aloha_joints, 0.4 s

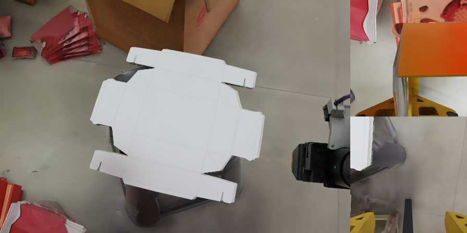R joints -2 74 55 -56 -1 -2, 261 -237 133, 27 0 -96, 1 -100 0, 56. L joints 67 141 77 -25 0 -110, 154 588 -138, 1 1 -100, 5 100 1, 3. Camera 118 7 700, 34 4 -94, 10 -99 0
[1.167, 2.463, 1.343, -0.437, 0.003, -1.927, 0.03, -0.031, 1.287, 0.964, -0.975, -0.011, -0.037, 0.60]

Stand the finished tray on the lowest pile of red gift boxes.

[1.176, 2.520, 1.370, -0.436, 0.011, -1.963, 0.00, -0.031, 1.287, 0.964, -0.975, -0.011, -0.037, 0.61]
